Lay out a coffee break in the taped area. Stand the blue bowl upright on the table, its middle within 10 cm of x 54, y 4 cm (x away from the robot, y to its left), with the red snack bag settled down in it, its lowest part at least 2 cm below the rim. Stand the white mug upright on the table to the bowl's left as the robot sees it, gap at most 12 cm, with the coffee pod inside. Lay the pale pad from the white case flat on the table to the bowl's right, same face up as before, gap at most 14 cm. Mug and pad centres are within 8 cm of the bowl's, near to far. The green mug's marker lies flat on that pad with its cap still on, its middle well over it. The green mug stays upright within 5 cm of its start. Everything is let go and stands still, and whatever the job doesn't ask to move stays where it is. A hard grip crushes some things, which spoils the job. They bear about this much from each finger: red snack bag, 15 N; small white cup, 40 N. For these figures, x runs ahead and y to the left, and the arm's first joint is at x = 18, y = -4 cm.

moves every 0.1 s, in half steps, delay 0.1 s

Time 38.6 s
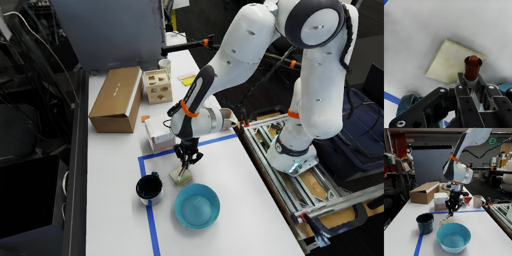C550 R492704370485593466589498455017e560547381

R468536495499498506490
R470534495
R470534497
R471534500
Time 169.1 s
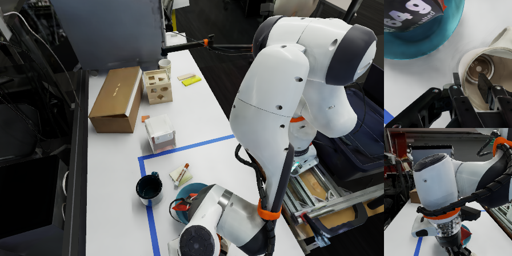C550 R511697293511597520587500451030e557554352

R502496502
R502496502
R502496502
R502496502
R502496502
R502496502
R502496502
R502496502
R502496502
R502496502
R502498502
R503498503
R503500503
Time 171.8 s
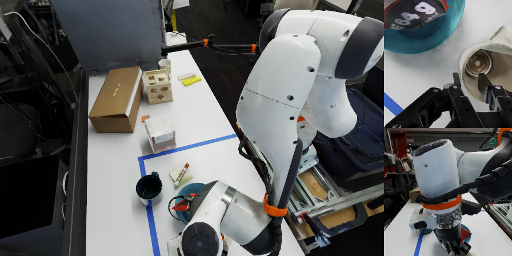C550 R510690292508598519588502452030e561551354

R498400489500502492500
R500414490500502492500
R504446493500500492500
R505472495500500490500
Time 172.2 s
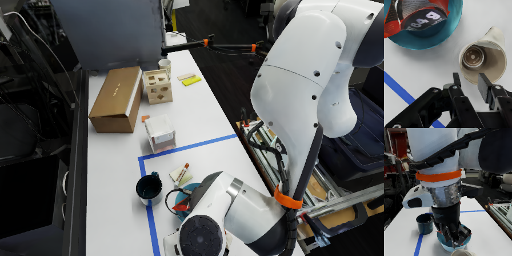C550 R508676291507598519587503451030e568547357

R507490495500500490500
R505496495500502490500
R506496493500502490500
R506496493500502490500
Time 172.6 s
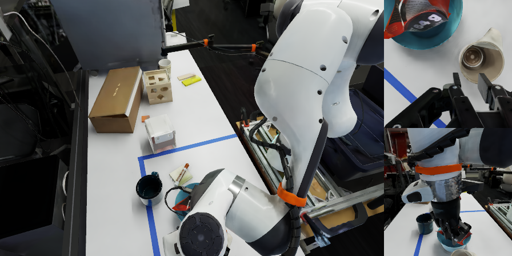C550 R509674291507598519587503451030e569546357

R502498490500500492500
R498500491
R498504491
R499506494
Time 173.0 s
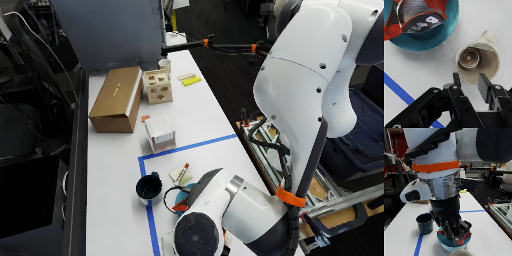C550 R509673291510598520587501451030e569546357

R499506496
R500504498
hold
hold
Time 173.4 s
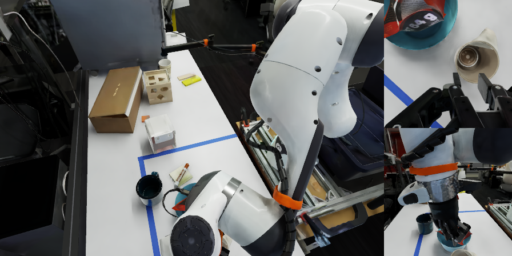C550 R509674290512597519587499451030e567547357

hold
hold
hold
hold
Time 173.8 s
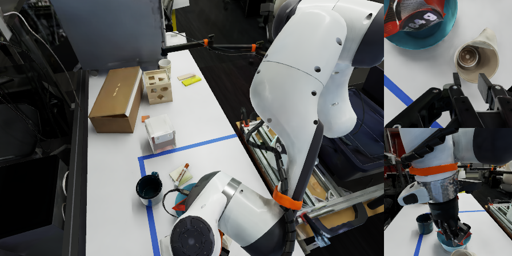C550 R509674290512597519587499451030e567547357

hold
hold
hold
hold
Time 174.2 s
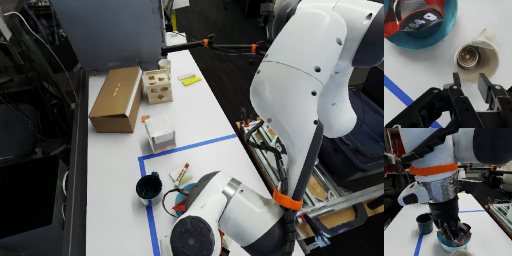C550 R509674290512597519587499451030e567547357

hold
hold
hold
hold
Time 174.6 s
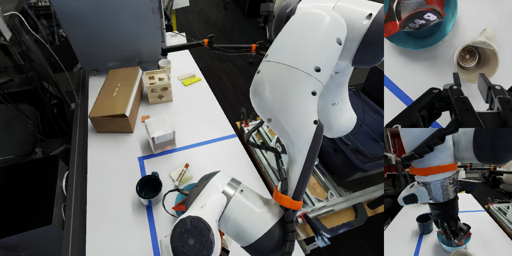C550 R509674290512597519587499451030e567547357

done
